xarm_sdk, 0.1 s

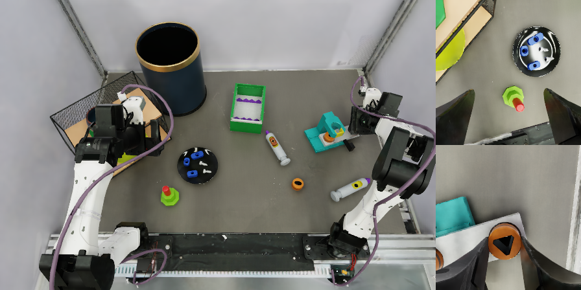R 423 -449 48, 66 1 -76, 3 -100 1, 38. L 259 266 224, 64 -23 -74, -17 -97 16, 88. Camera -157 31 965, 48 3 -87, 1 -100 -3
right.set_servo_cartesian([423.1, -449.0, 47.7, 179.0, -41.0, 2.5])
right.set_gripper_position(367)
left.set_servo_cartesian([258.9, 266.2, 223.7, 167.6, -41.1, -1.5])
left.set_gripper_position(849)

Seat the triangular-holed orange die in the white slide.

right.set_servo_cartesian([423.8, -450.1, 42.8, 179.0, -40.8, 2.6])
right.set_gripper_position(0)
left.set_servo_cartesian([259.0, 266.1, 223.8, 167.6, -41.1, -1.5])
left.set_gripper_position(850)
